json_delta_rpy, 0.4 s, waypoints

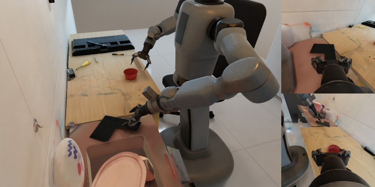R 255 -317 85, 58 54 -62, 80 -53 28, 100. L 436 140 49, 60 -45 -66, -56 -82 5, 103. Camera 562 909 754, -21 -79 -57, -97 26 0

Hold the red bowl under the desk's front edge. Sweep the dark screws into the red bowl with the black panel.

{"right": {"position": {"x": 1.5, "y": 4.2, "z": -6.0}, "grip": 0.84}, "left": {"position": {"x": -2.1, "y": 1.1, "z": -7.3}, "rotation": {"roll": 0.1, "pitch": 0.1, "yaw": 0.1}}}
